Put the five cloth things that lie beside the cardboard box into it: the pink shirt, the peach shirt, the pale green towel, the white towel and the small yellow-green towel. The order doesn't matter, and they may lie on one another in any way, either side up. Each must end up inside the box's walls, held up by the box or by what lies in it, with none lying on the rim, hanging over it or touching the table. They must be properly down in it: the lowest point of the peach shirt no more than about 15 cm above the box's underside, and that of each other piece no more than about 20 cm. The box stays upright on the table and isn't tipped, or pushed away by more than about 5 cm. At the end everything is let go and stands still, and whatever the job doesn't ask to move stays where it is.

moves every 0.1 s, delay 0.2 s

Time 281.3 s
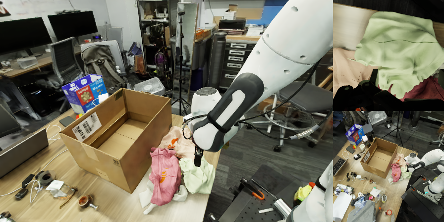C537 R530660365500600499474499403088e580507310

R501498500
R501498500
hold
hold
R502500499
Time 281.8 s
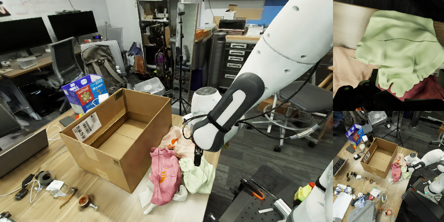C537 R530659365499600500474500403088e581507310

R502500499
R502501499
R502500499
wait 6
R500514501
R499527503
R499540505
R497550506
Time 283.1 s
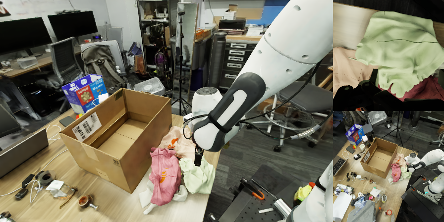C537 R531660365500600500474500403088e579508311

R497556506
R495557506
R494554507
R493550508
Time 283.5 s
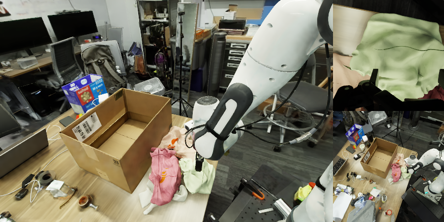C537 R532672364500600500475500403088e573512318

R493543508
R493538508
R493527508500500501460
R494519508500500501460
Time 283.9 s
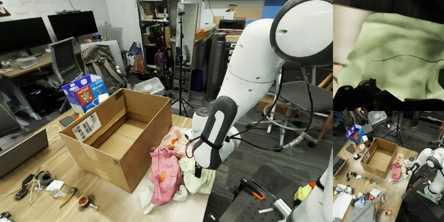C537 R532682364500600499475499403088e566518326

R494513507500500501460
R495510507501501501460
R495509506501501501460
R496509505501501500460
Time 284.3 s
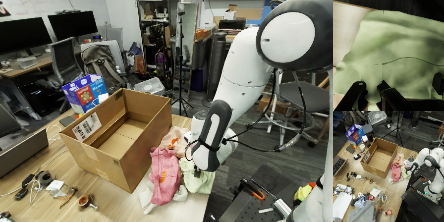C537 R531685365500600499476499403055e564521329

R497509504500501500460
R498508502500501500460
R498506501500500500460
R500505500500500500460
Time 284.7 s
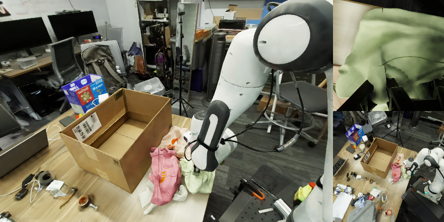C537 R530686366499600499475499403042e563522330

R500504500
R501503500
R501503500
R501503500
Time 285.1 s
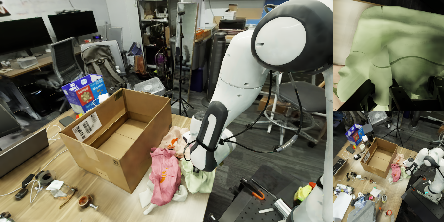C537 R530686366499600499475499403042e562522330

R501492500
R501481500
R501456500
R501432499
R501412499
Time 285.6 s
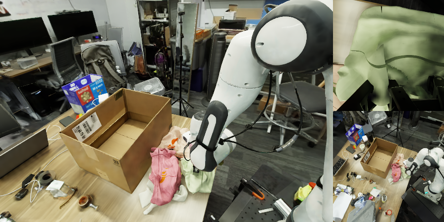C537 R529684367499600500475499403042e566519327

R502400497
R501397496
R501399495
R497404498
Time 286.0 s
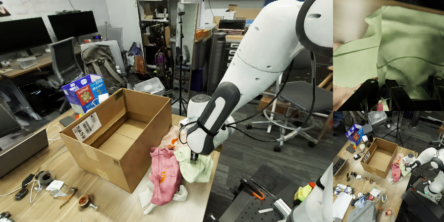C537 R526663371499600499475499403042e575511316

R493409502
R487413508
R483416511
R480419514500502497490
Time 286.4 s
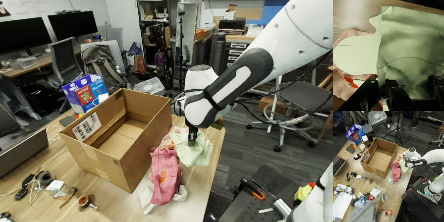C537 R521634373497600500477499403042e588505301

R478420515500502497490
R482431513500503497490
R486441511499504497490
R494462505499504497490
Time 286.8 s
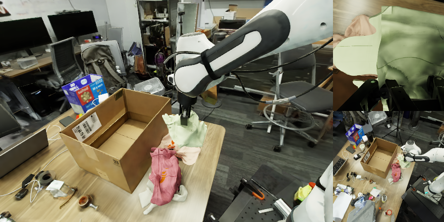C537 R513612379497600500478500402042e591504297

R500479500499504497490
R504491497499504497490
R506496495499504497490
R506497495499504497490
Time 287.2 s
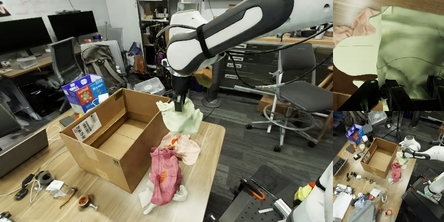C537 R511605381497600501478500402042e591504297

R506496495499504497490
R505495497499503497490
R504495499
R503496501
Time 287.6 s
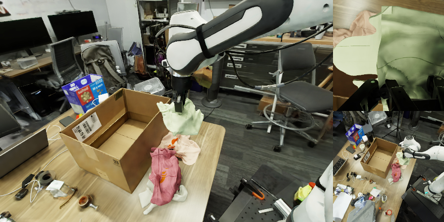C537 R511606379498600499476498403042e591504297

R503498502
R503499501
R503500501
hold
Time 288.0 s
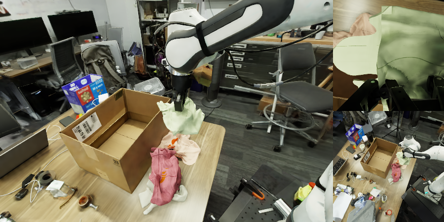C537 R512605380500600499475499403042e591504297

hold
hold
hold
hold
R494487504501501501490
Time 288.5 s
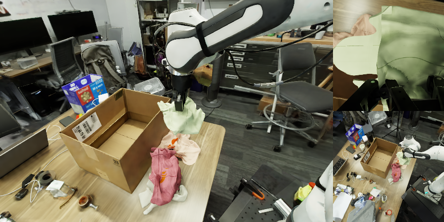C537 R512605380500600499475499403042e591504297

R488474508502502502490
R471461521503504504490
R456453533504505505490
R441461544503506505490
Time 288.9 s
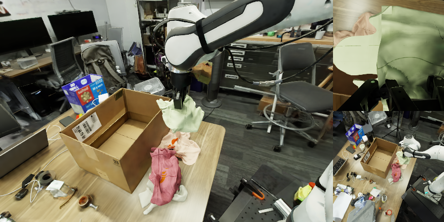C537 R510599382498600501473501404042e590504298

R430474552502507505490
R422492558502507504490
R417505561501507504490
R415510562501506504490
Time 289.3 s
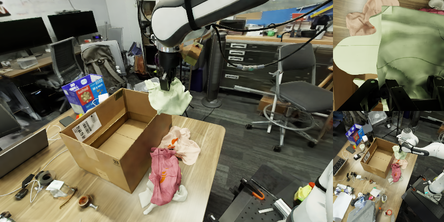C537 R494586394492599508467505406042e583506305

R414511563501506505490
R415516563502507505490
R417520563502507505490
R426539556501506504490
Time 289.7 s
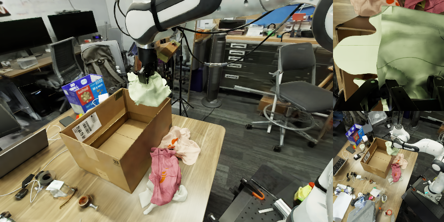C537 R473587410488599511461506408042e567515319

R434556551500504502490
R451575539498503500490
R464586530497502498490
R477592521497501498490
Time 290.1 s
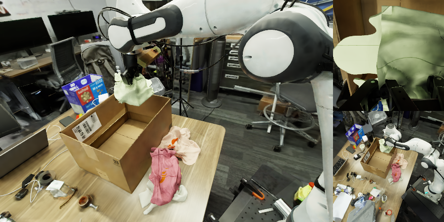C537 R454603423487598512456505410042e552531332

R483592516497501498490
R487585513
R489579511498501500490
R490571510
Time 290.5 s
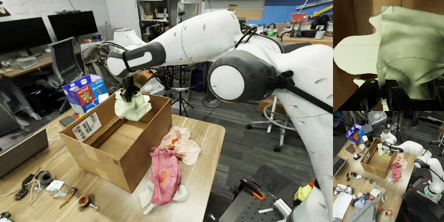C537 R451627425492599508456504410042e544543338

R491566510
R492560510
R493556510501501503490
R493551510501501503490
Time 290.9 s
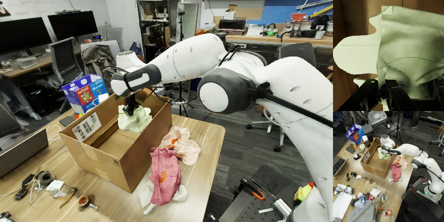C537 R450646425493600507457503410042e541553342

R494547510501501503490
R494543510501501503490
R495541510501501503490
R495537510501501503490
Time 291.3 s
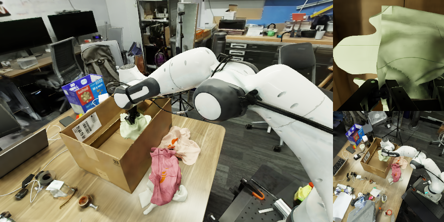C537 R450659425493600507457503410042e539559343

R496534510501501503490
R496525510501501503522
R496517510501501503522
R497511509501501503522
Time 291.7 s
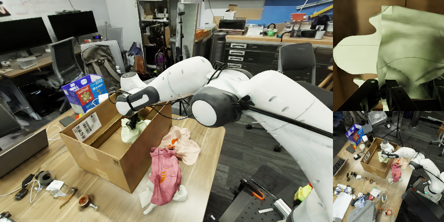C537 R449668425493600507457503410042e538564344

R497508509501501503516
R498508508501501503506
R498509508
R499509506
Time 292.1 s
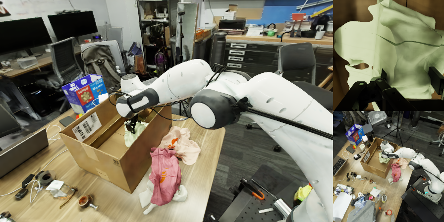C537 R449668426493599507457503410064e537566345

R499508504
R498504501
R497501499
R497498498
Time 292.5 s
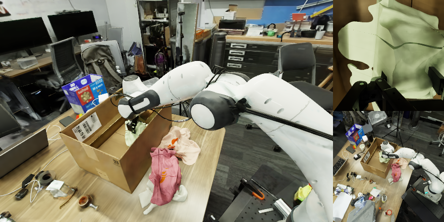C537 R449671428491599509456504410064e538567345

R498497498
R499498498
hold
R502500498
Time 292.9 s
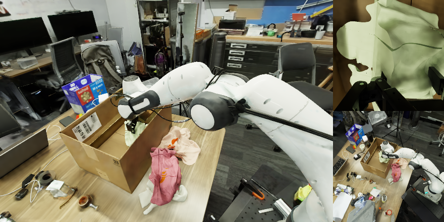C537 R448670428490599508456503410064e538568345

R502500499
R502500498
R501500498
R501500498
R501500498
R501500498
R501500498
R502500498
R502500498
R501500498
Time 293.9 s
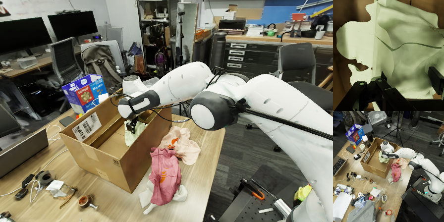C537 R448670428490599508456503410064e538568345

hold
hold
hold
hold
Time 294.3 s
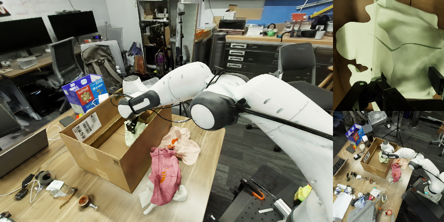C537 R448671427491599508456503410064e538567345

hold
hold
hold
hold
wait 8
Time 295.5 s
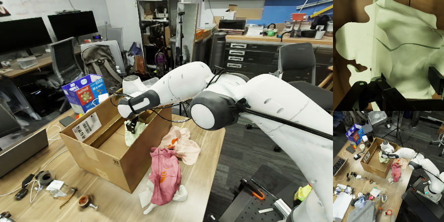C537 R448671427491599508456503410064e538567345

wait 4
R502485501500504500500
R502469500499508499500
R505443499499514499500
R507422499498520498500
R508410498498524498500
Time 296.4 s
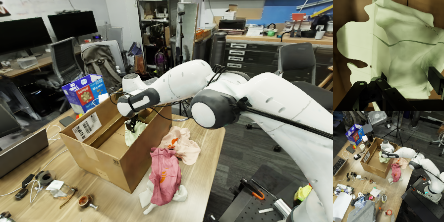C537 R448665427491599507453502412064e539563344

R509406496498525498500
R511408493498526498500
R513412491498526498500
R523425478498527498500
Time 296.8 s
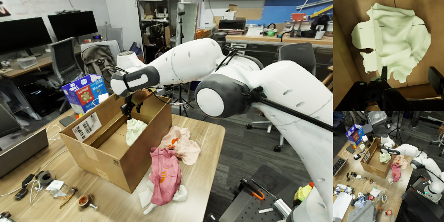C537 R450632425493600505433499426064e542549340

R531436465499527498500
R544460448499527498508
R554478433498527498508
R561492424498527498512
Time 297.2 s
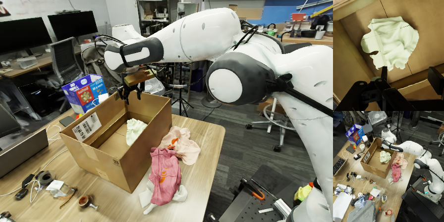C537 R456613418495600505419499441065e547536333

R566501420498527498505
R569508418498526498509
R570510419500526499505
R566512424501526499509
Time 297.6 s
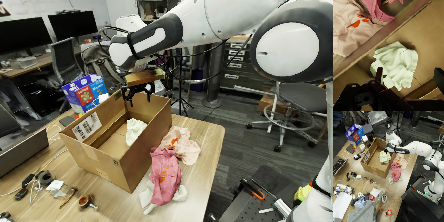C537 R473610393499600499406499466080e563516317

R564512427503525500505
R554530439504520500505
R545548450505515501500
R529568470505510501500
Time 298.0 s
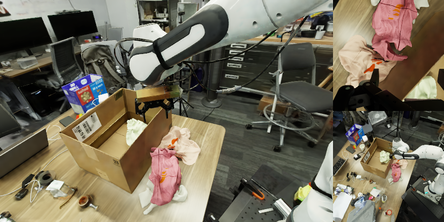C537 R490615373501600496401500485087e576508307

R515581486505506501500
R503575499505504500500
R494566507505503500500
R488541512504503500500
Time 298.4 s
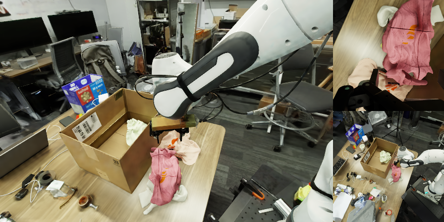C537 R500636362500600497400500492088e580506304

R485522513504502501500
R484507513504502501500
R483499513504502502500
R484497512503502502500
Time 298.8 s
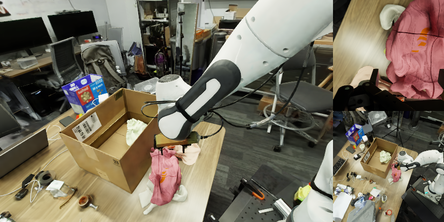C537 R501647362501600497400501492088e574508308

R484497512503502502500
R487499510503502501500
R491501508
R496503506
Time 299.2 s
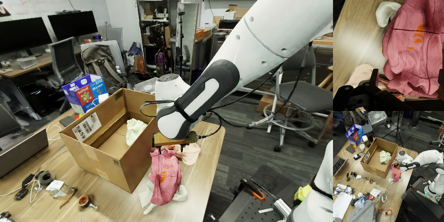C537 R498645363499600499400499494088e573508308

R500504504
R501502503
R502501501
R501499500
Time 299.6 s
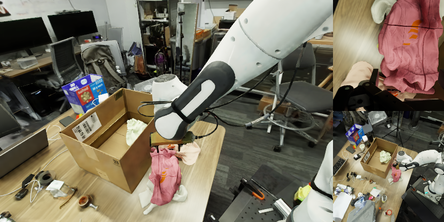C537 R497647365500600500400500495088e572509309

R501498499
R501498499
R501498499
R501498499
R501498499
R501498499
R501498499
R501498499
R501498499
R501498499
hold
R501500499
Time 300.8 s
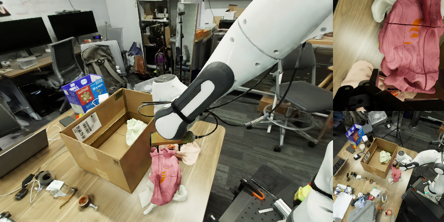C537 R497646365499600501400500494088e572509309

R502501498
R502501498
R502501498
R501501499
R501500499
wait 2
R500513495
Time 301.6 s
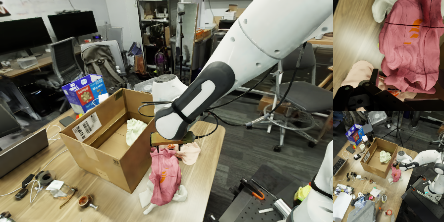C537 R497646365500600500400500494088e572509309

R500526491500501500500
R499538489
R497548490
R495554495
R494557499
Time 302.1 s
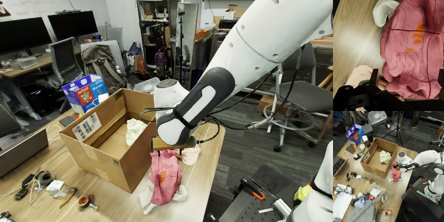C537 R498653361500600500400500495088e569511310

R493555502
R493553503
R492548504
R491545505
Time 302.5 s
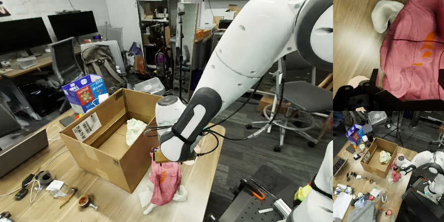C537 R499667360501600501400501494088e561515315

R491538506
R491534507
R492526507499502501460
R497523506498502500460
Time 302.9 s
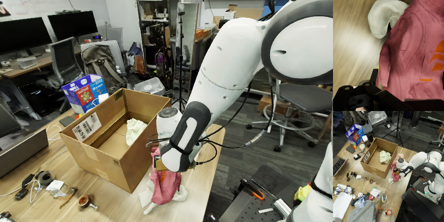C537 R497675360499600502400499494087e555520318

R500523505498502499460
R505525504498502498460
R509526504498501497460
R512528503498502497460
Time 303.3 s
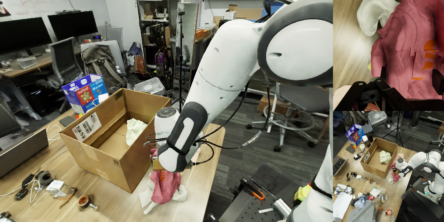C537 R493674360497600502400497494050e555520318

R515529503498502496460
R517530502497502496465
R519531502497502495474
R518531501497502495476
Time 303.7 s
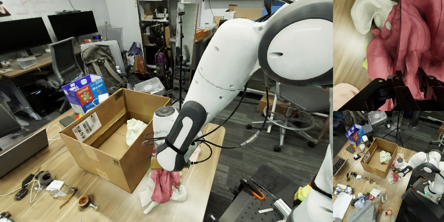C537 R492673361496600503400496494024e555520318

R518531501497502495476
R518531501497502495476
R518531501497502495490
R517531500497502496490
R517531500497502496490
R517531500497501496490
R517520500497501496490
R517508500497501496490
R517483500497501495490
R517459500497501496490
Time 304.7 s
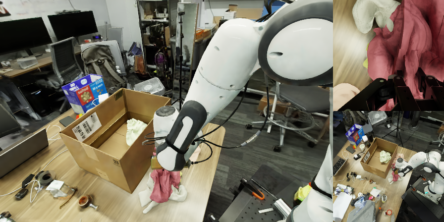C537 R493673361496600502400496495023e557519317

R514436501498501497490
R509419500
R507411499
R507409496
